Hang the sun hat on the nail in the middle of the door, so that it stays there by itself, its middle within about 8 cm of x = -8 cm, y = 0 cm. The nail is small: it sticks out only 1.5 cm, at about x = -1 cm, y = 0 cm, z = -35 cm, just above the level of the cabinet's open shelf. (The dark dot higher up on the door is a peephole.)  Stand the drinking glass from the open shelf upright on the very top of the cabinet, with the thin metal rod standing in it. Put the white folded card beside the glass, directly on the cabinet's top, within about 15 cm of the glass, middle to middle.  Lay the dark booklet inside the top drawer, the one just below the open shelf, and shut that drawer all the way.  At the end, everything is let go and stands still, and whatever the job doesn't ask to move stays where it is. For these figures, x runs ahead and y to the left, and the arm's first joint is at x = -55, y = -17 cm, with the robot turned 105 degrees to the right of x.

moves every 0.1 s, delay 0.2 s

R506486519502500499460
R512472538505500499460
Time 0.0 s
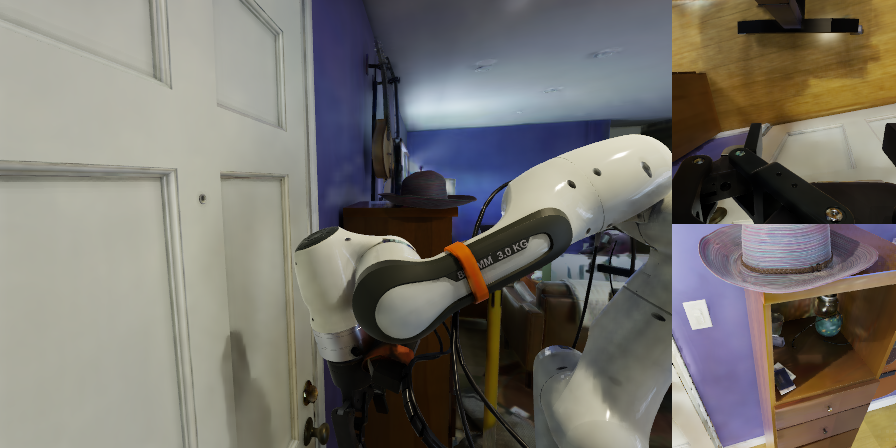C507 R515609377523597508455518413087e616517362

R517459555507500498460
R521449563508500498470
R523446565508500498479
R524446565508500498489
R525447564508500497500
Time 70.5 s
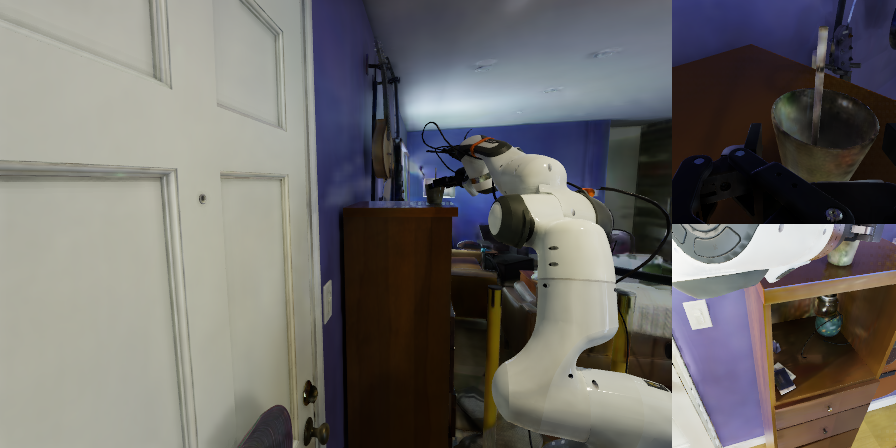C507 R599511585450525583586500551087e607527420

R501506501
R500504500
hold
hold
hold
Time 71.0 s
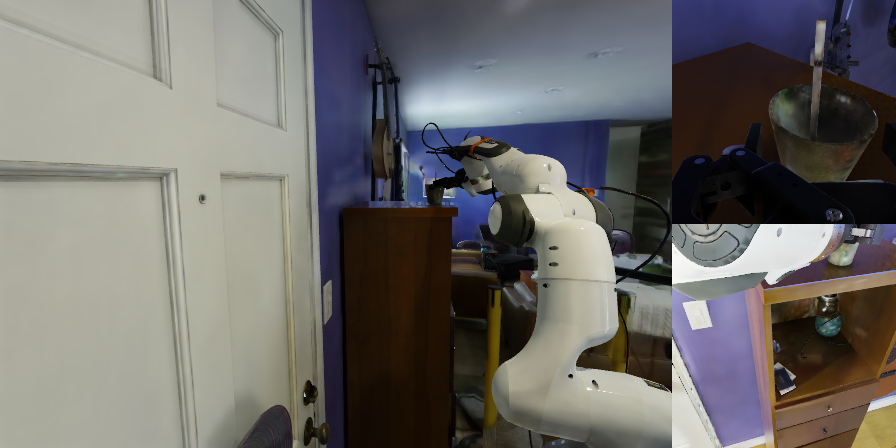C507 R600513586451526583586500550087e607526420

R505496490
R510494482
R515492474
R516490468
R515490465
R513491463499496501500
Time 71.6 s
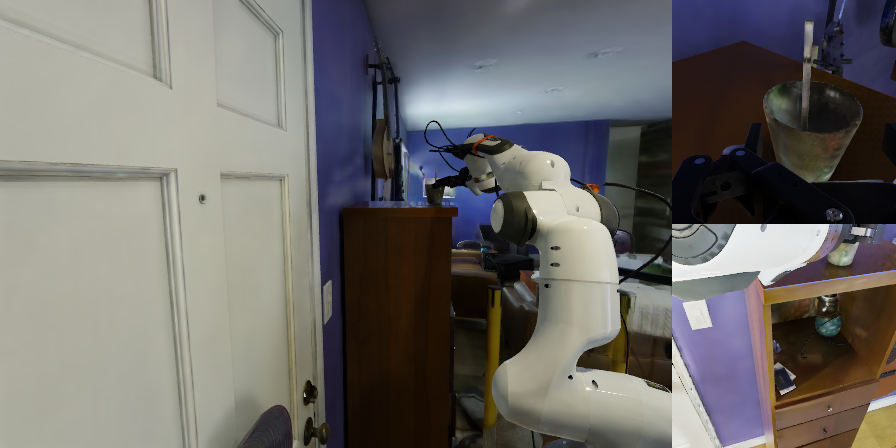C507 R604511581454526585588499548087e607524416

R522497468500500497500
R532502475500504493500
R533505481500506492500
R535513494499508491500
R535519506498511491500
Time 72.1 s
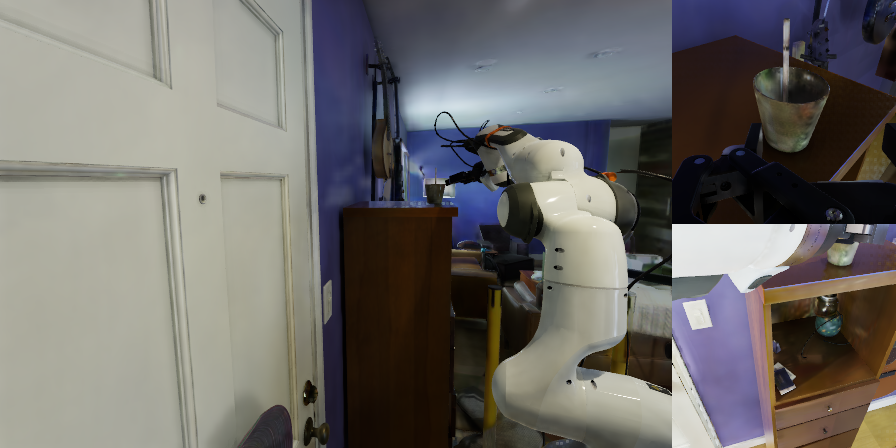C507 R614509571458528586589495545087e606520407

R536524515497512491500
R526520515498509494500
R523522520497508497494
R523525525496507498494
R525530529495508499500
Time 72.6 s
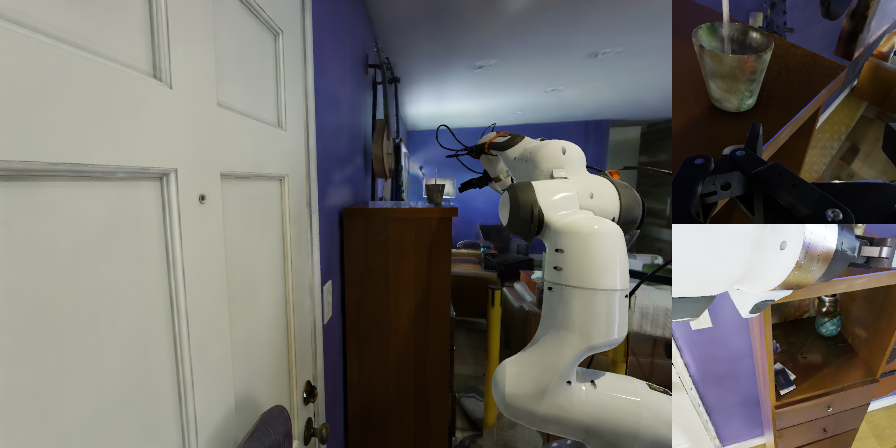C507 R627516573474535590593486533085e607519407

R520524528496507500500
R517525530496505502488
R515527532495503503488
R516531534495503504492
R513525531496502503500
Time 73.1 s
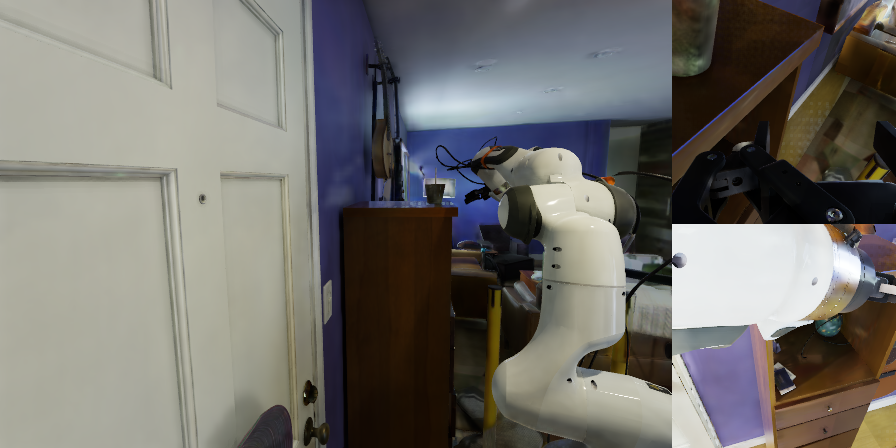C507 R634527577482541589595486526073e608522411

R508529530495499505489
R503532529495497506489
R500538528493495507491
R499532524494495507500
R494533521495493508490
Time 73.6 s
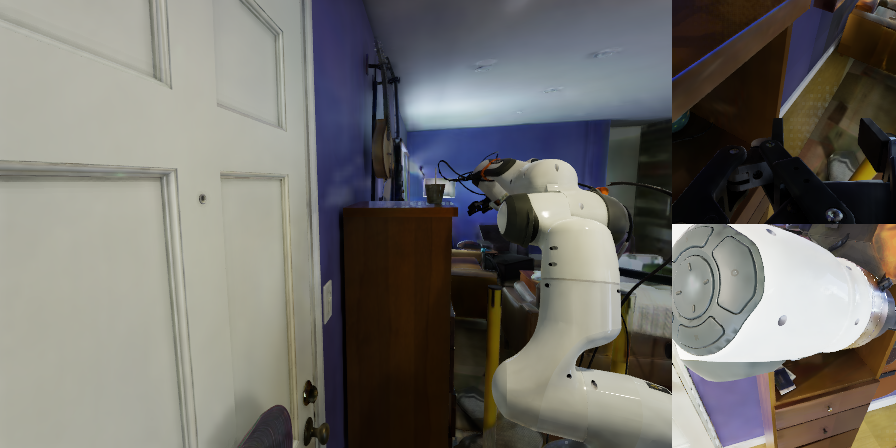C507 R638540584482547586596490526058e612526419

R489535518495490509490
R485538517495488510493
R487529515497489509500
R484528513498486509500
R479529510499484510500
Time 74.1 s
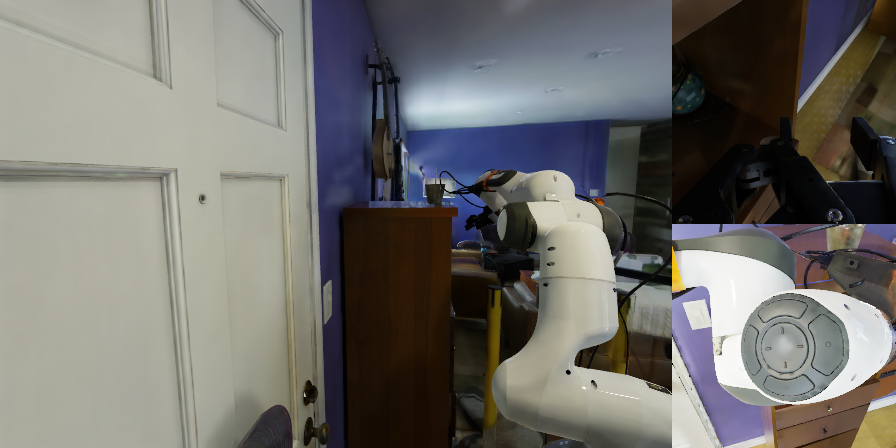C507 R636555588472553580595500532047e615531425

R475532508499481511500
R472533506499480511500
R470532505500479511500
R470529505501480511500
R468526503502480511500
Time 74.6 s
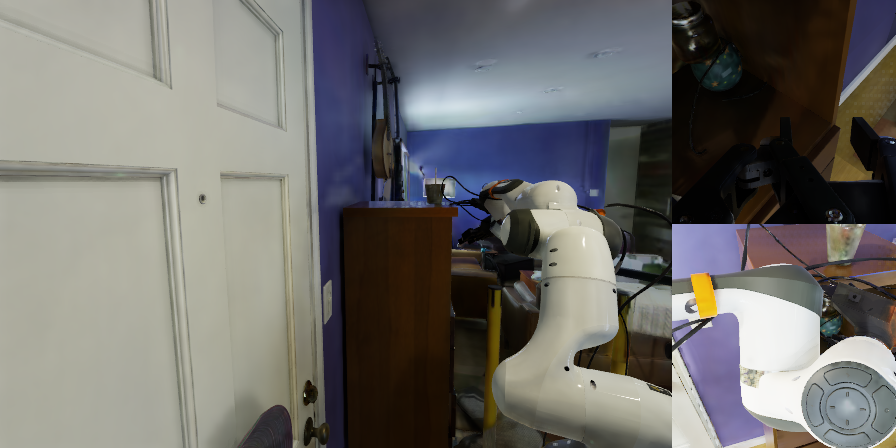C507 R627572588452554569586512550047e620537430

R467525501503479511500
R468522500503480511500
R467521498504480511500e510531523
R466521497504479511500e508533523
R467519497504480510500
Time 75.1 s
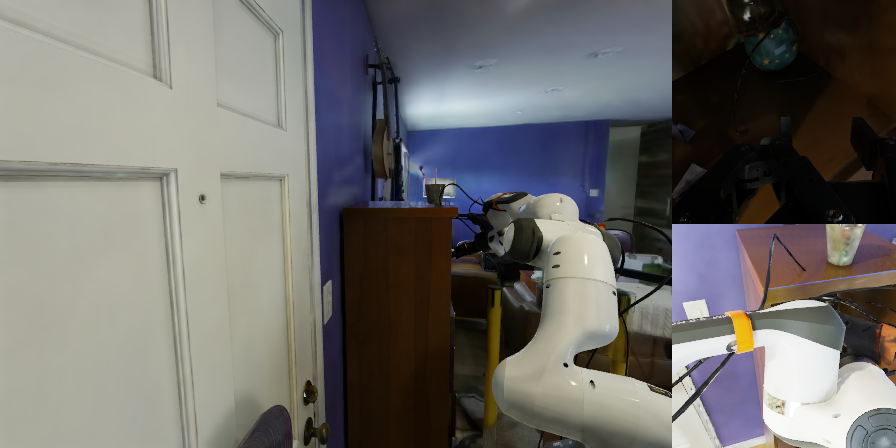C507 R615583585435551556573520566047e623543434

R466520497504480509500
R463521496505480508500
R463520496505480508500
R461519496505480509500
R461519495505480509500
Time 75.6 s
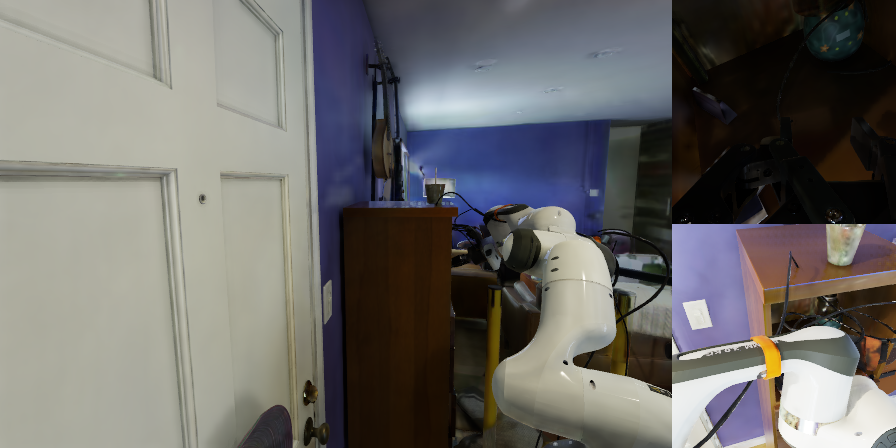C507 R603593581420545540554525581047e625551440

R462520494505480508500
R462521493505481507500
R462522492505481506500
R463521491505482506500
R472516494505485504500
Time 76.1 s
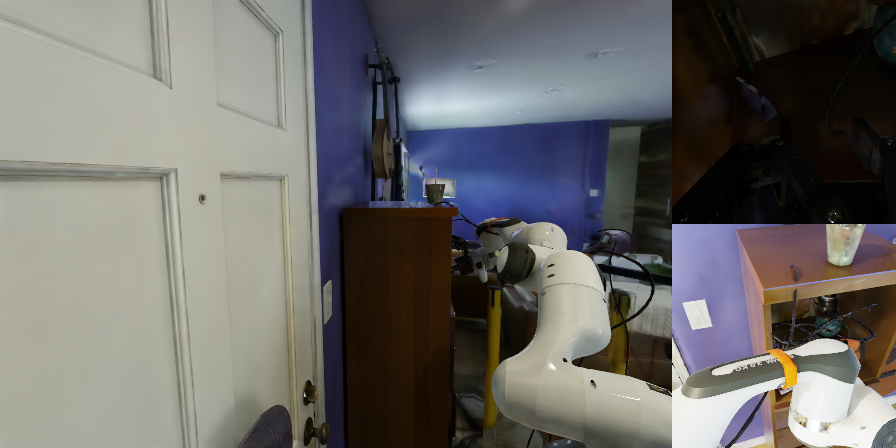C507 R587601576409536521532526591047e624561446

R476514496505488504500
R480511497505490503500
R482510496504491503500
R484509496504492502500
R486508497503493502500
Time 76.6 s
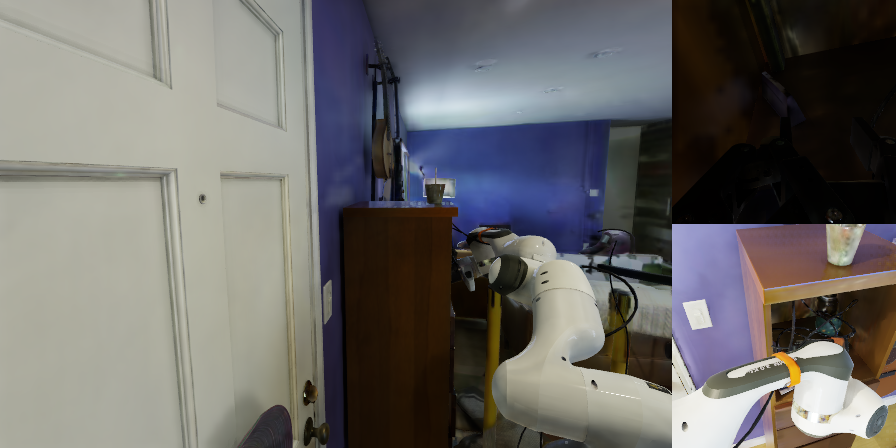C507 R574608573405532508516524596047e621569451

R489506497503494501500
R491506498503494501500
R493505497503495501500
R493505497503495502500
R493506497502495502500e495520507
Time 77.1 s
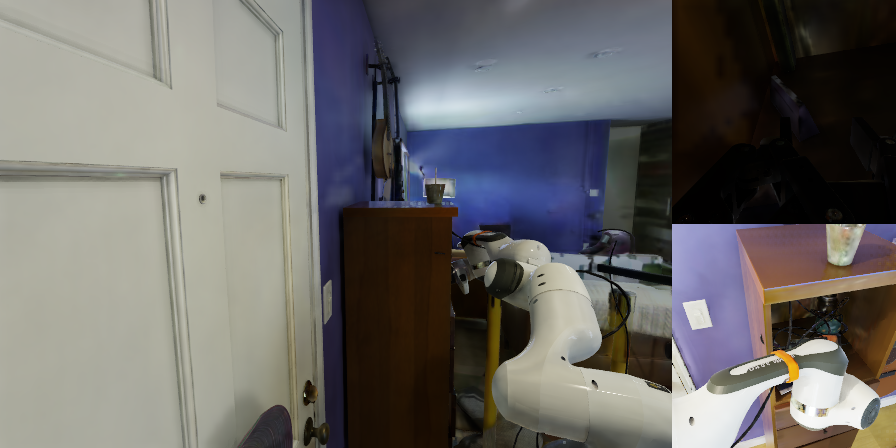C507 R569610572405531504512523597047e620572452

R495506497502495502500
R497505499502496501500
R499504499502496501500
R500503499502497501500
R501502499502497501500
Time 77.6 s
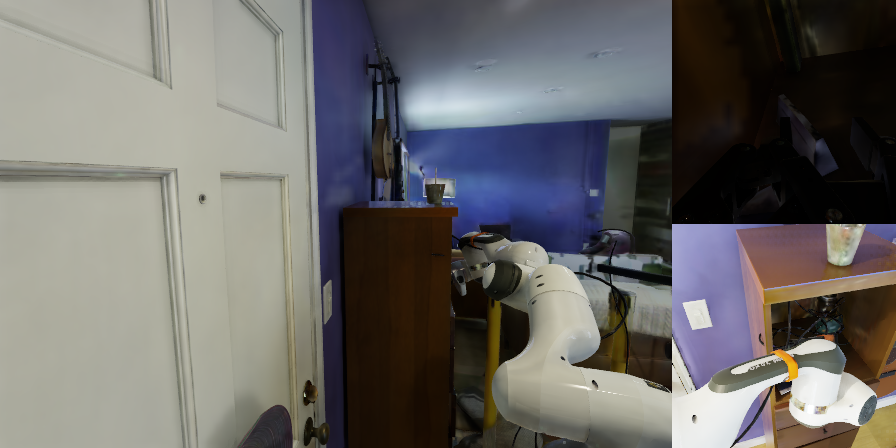C507 R567611572405530503510523597047e619573453

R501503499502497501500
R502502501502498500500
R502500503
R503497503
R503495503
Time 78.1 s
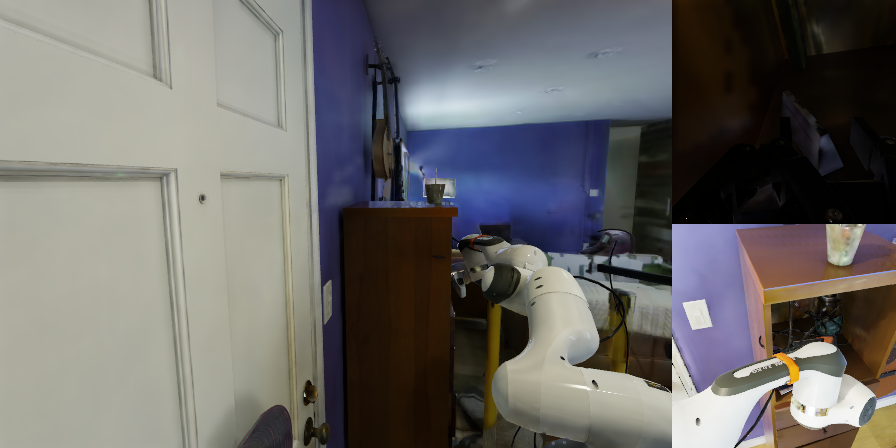C507 R567612571404529500507523597047e619575453

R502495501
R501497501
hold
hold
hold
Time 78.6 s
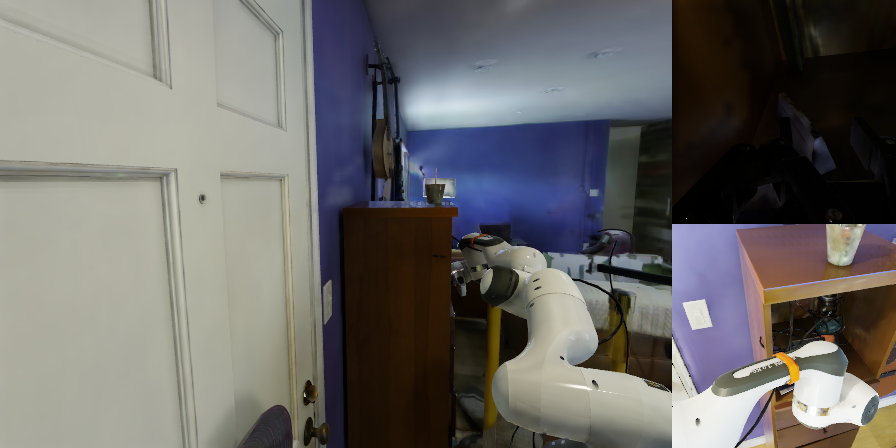C507 R567611572404530501507520598047e618577454

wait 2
R498505498502498499500
R496510497505496498500
R496510498505496499500
R495511499506496499500
R496511500506496499500
R497511500507496498500
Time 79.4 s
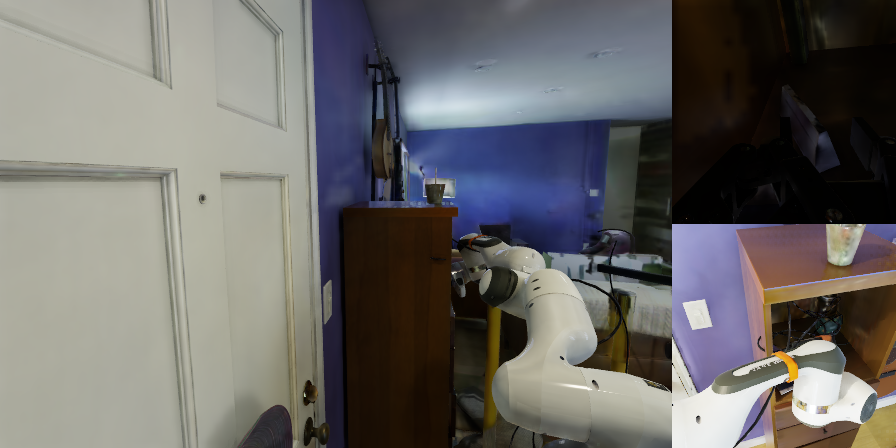C507 R566613571405532499505518598047e617578454

R498507501506497499500
R498506501506497499500
R498506501506497499500
R498508501506497499500
R497508501506497499500
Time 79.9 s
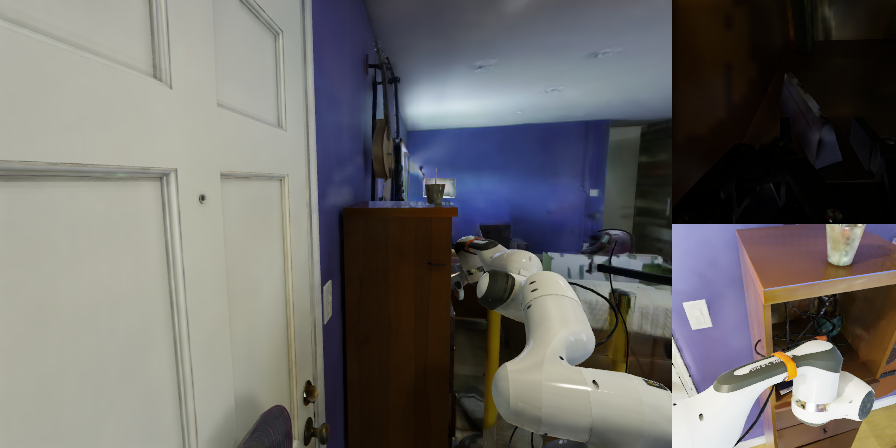C507 R565617570406534497501513599047e616580455

R498506501505497499500
R499503501503498500500
hold
R501500502
R502500502
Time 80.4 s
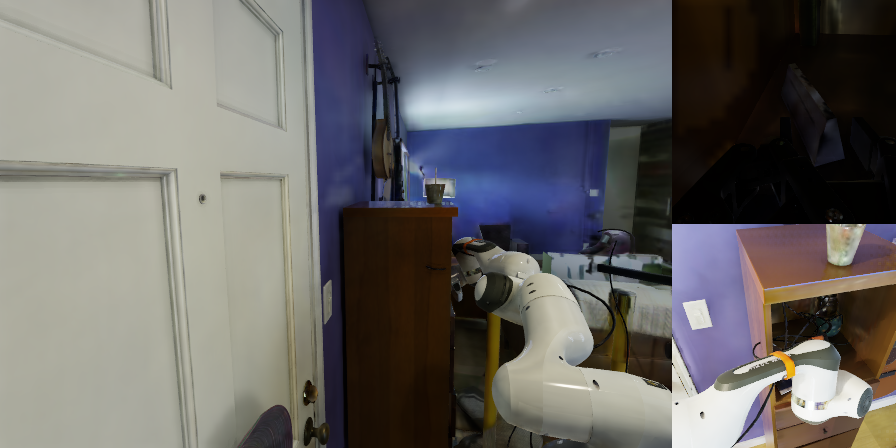C507 R564619570407535495498509600047e615582456

R501500502
R501500502502500500460
R500501501501500500460
R500500500501500500460
R500500500501500500465
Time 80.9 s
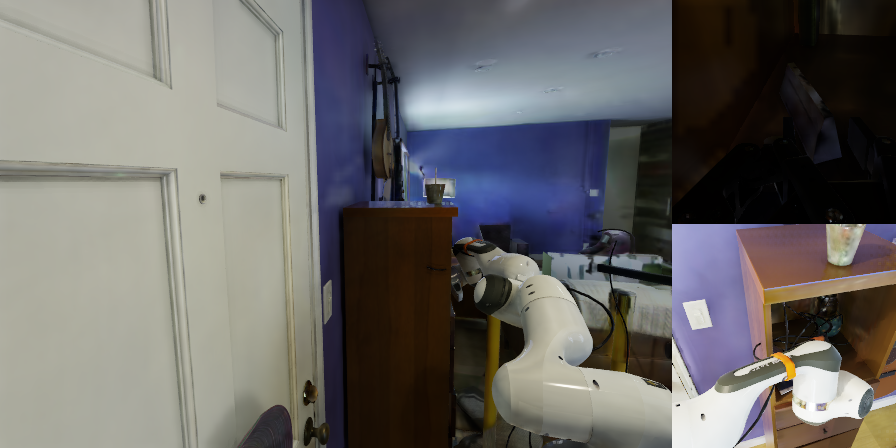C507 R564619570407535495498508600039e615583456

R500500500500500500475
R500500500500500500479
R500500500500500500479
R500500500500500500479
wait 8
R519486506500505500490
R538473511500511500490
R556461516500518500490
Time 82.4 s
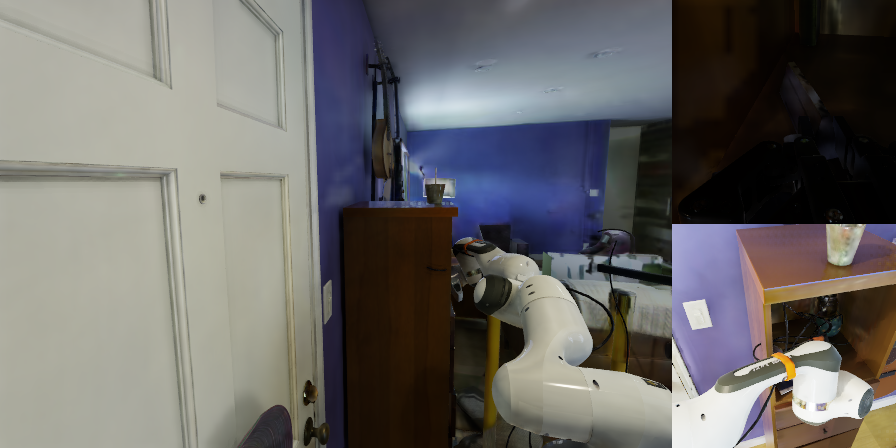C507 R565619570407535496498507600020e616581455

R566452517499524501490
R566449513497527502490
R561452507496528501490
R555457501495529501490
R551461498494529501490
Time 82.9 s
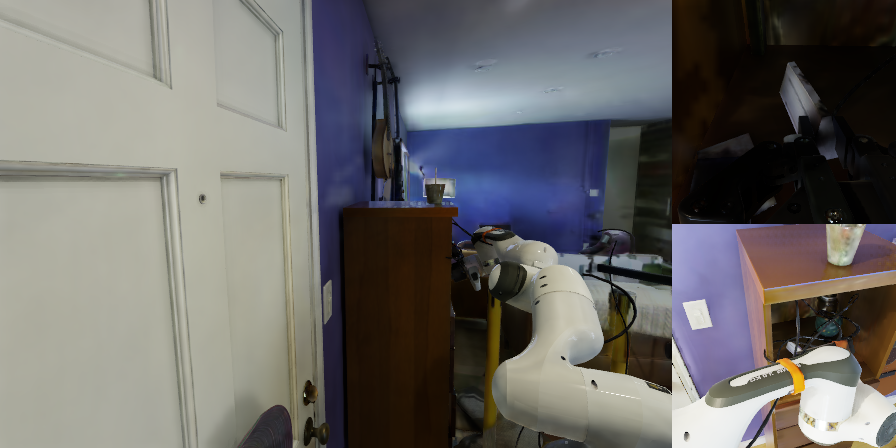C507 R588604580408534521523502597020e624569449

R548463493494530501490
R548463490494530501490
R548462486494530501490
R548461483494531501490
R547459479495531502490
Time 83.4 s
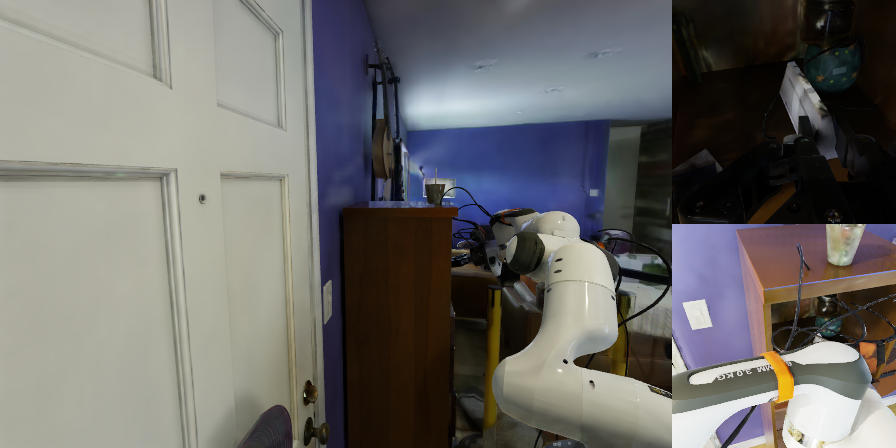C507 R607588584419534548551502586020e627550438

R545458476495531502490
R543456470495531502490
R543453466495531502490
R539450460496531503490
R536447455496530503490
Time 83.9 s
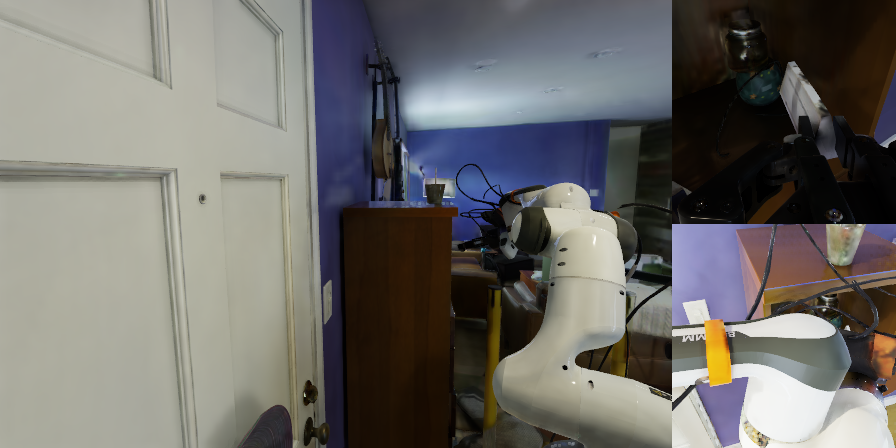C507 R625569582440534573578503563020e622534424

R529446449496528503490
R524446446496525504490
R516447442497522504490
R510449440497520503490
R501452438496516503490
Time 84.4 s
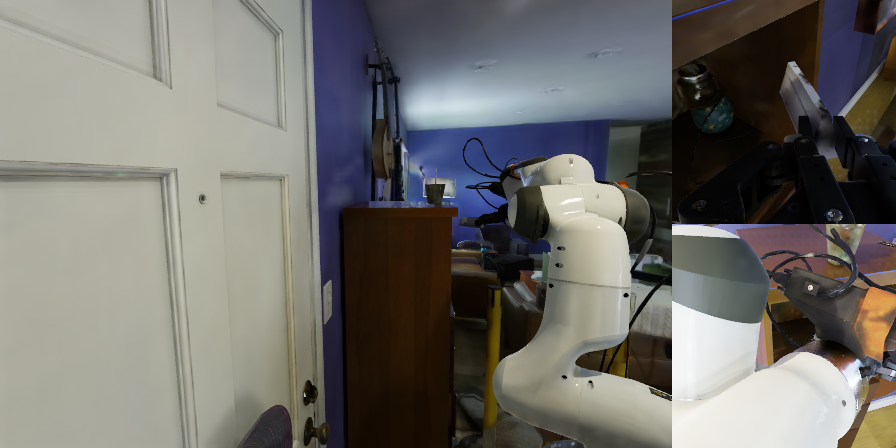C507 R638541570467533588594504534020e610520406

R493455437496513502490
R481458439496508502490
R473461442496504502490
R465473452496500502490
R462484462496497503490
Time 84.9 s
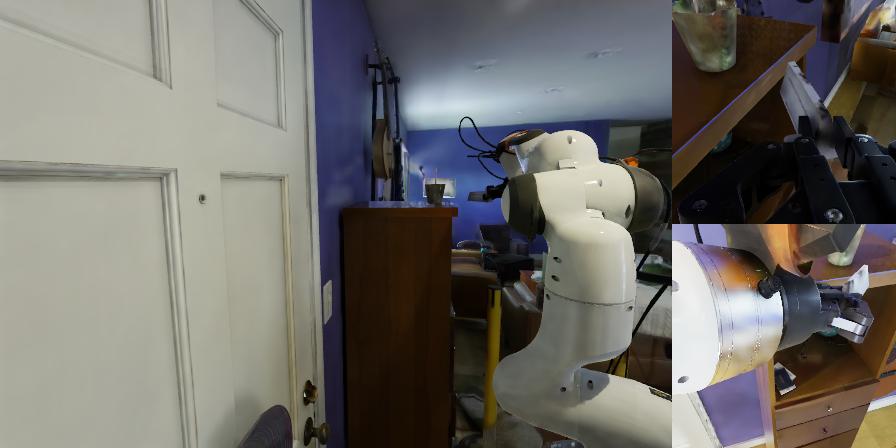C507 R636519554477532592597504523020e600515391

R461492470495495503490e485499471
R472502479495496503490e492499480
R469507490496494503490
R464511498496493503490
R458512503496491502490
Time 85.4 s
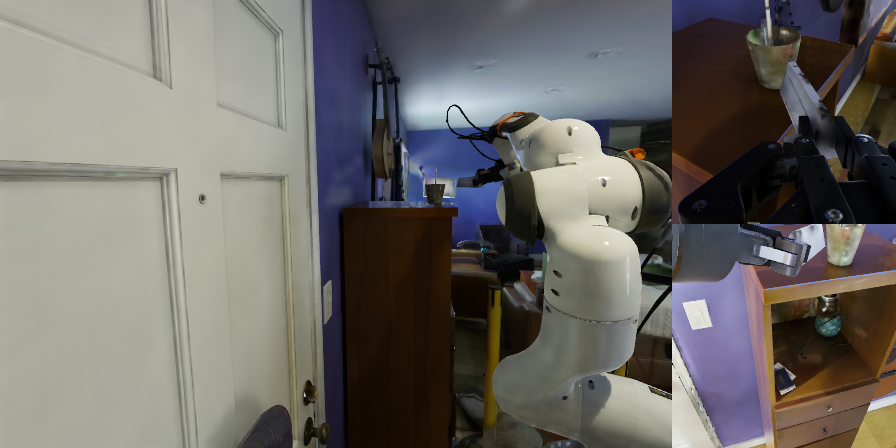C507 R622508544471533590596504529020e593513381

R467511503497493502490
R469514511498493502490
R470518519498493502490
R469521525498492502490
R474519524499493502490
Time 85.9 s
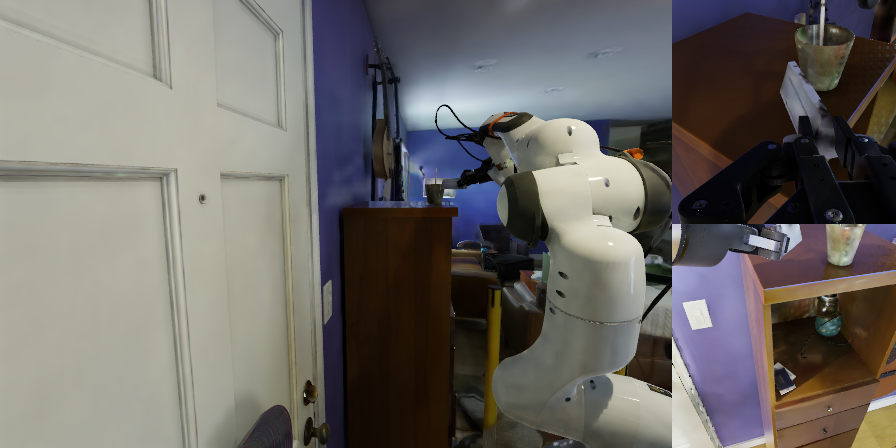C507 R607510545462535585592505539020e594513381

R481519523500494502490
R487518521500496502490
R490517519501497502490
R491515517501498502490
R492512515501499502490
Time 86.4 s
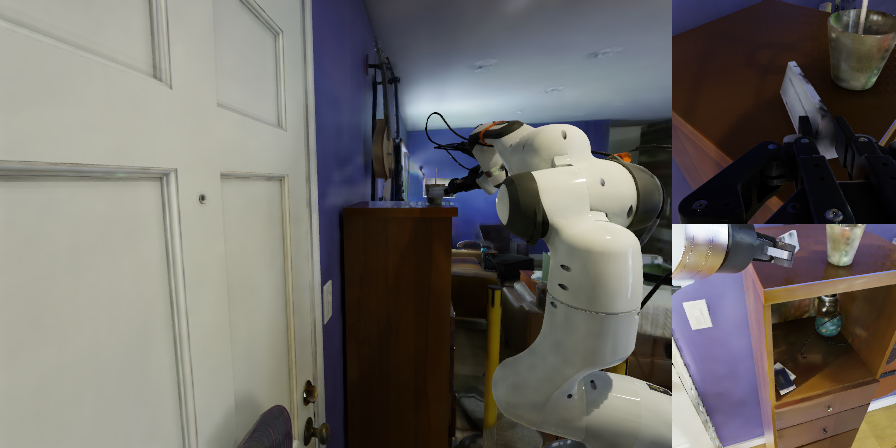C507 R600517551456537582589505546020e596514387

R494509513501499503490
R495508512502500503490
R496507511502500503490
R496508511502500503490
R496508511502501503490
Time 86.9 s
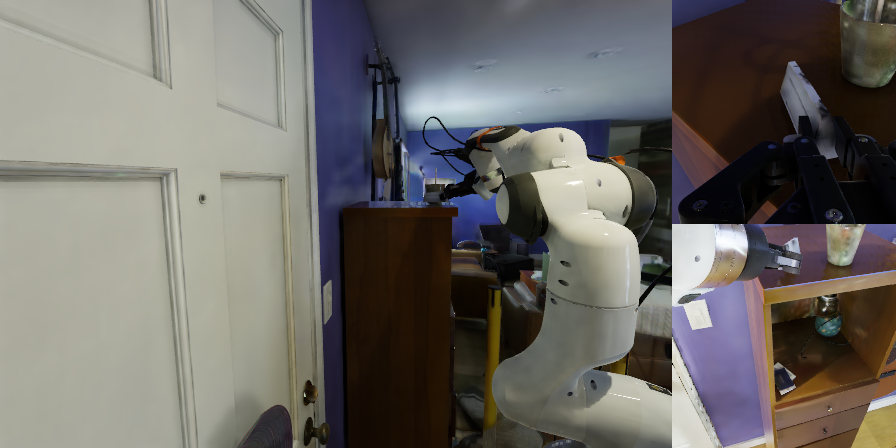C507 R597521555453538580587506549020e597514390

R497506510502501502490
R498504508501502502490
R499502507501502502490
R500501506501502502490
R500502505501502502490
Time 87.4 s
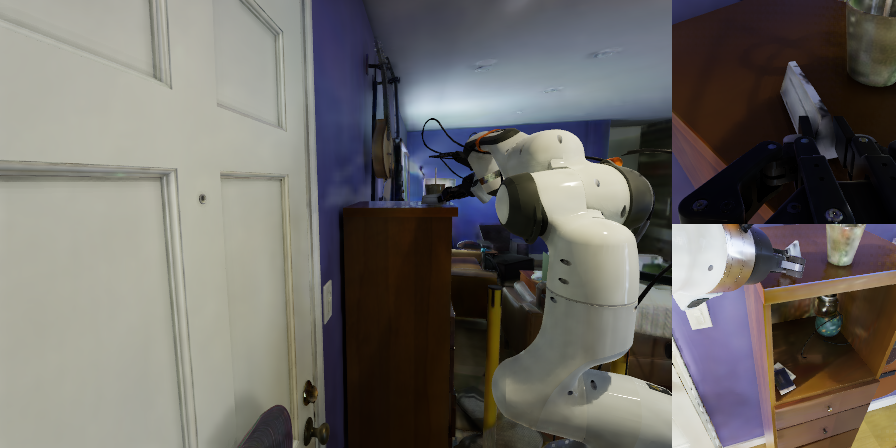C507 R596523556452537579586506550020e598515392

R500503505501502502490
R500503505501502502490
R500502503
hold
hold
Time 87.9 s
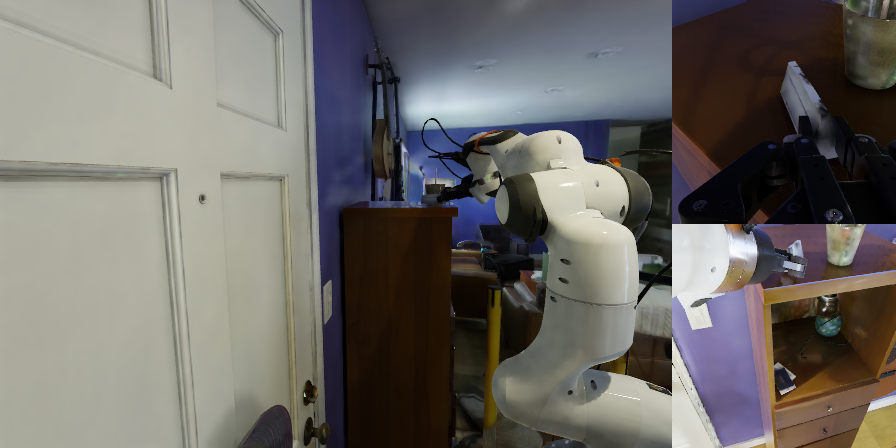C507 R596523558452536580587506549020e598515392

hold
R500501498
R500501498
R500501498
R500501498
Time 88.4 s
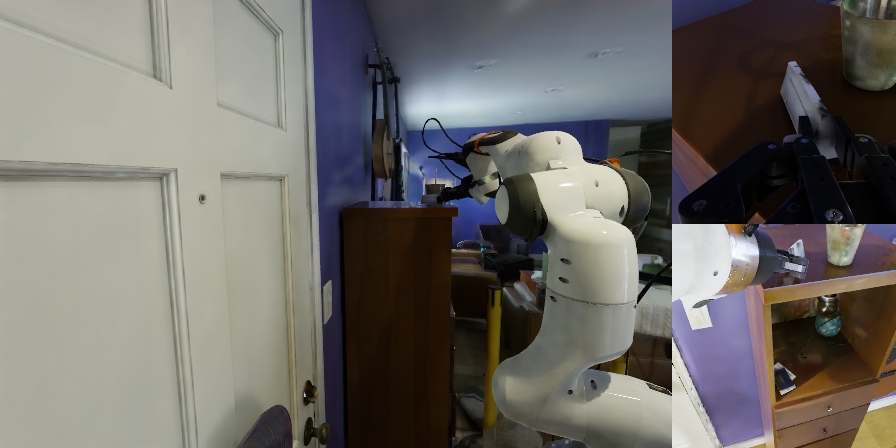C507 R596523558452535581587507548020e598515393

R500501498
R500501498
R500501498
R500501498
R500500498
R500500498
R500499498
R500499498
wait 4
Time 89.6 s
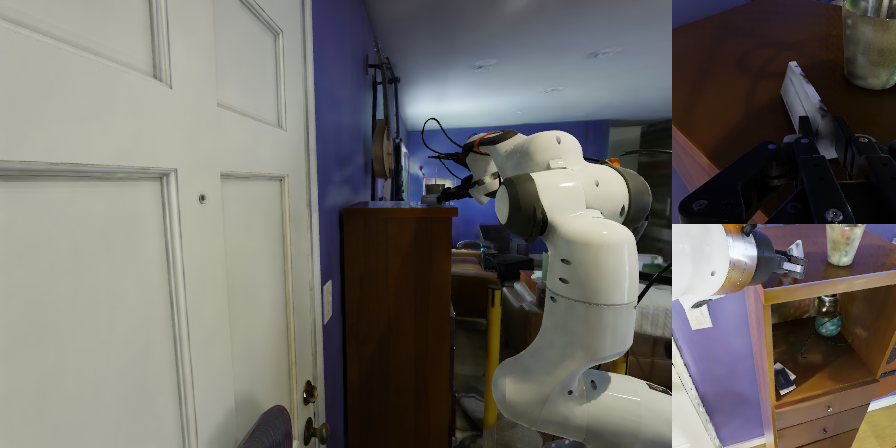C507 R595523558453535581587506549020e598515392

hold
R501500500500500501528
R501500500500500501528
R501500500500500500527
R501500500500500500519
R500500500500500500510
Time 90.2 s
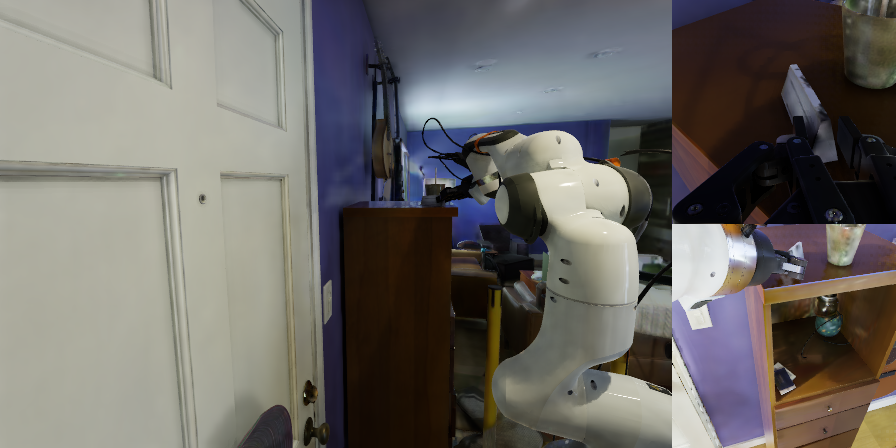C507 R596523558453535581587507548033e598515392

hold
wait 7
R506496490
R512491480
R517488471
R519486463
